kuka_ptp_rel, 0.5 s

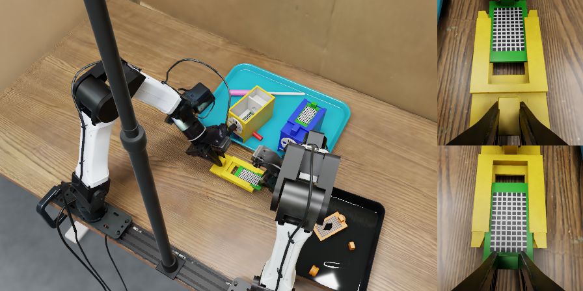R joints 11 108 56 -31 -37 -76, 303 -86 33, 0 60 -80, 100 1 0, 16. L joints -15 111 54 -20 42 69, 304 51 29, -2 -70 -71, -100 1 1, 16. Camera -259 -285 1067, 48 29 -83, 51 -86 -1

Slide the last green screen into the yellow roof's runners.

R: PTP_REL {A1 2.97, A2 0.87, A3 0.74, A4 1.75, A5 1.73, A6 3.97}
R: GRIP(11.1)
L: GRIP(0.0)
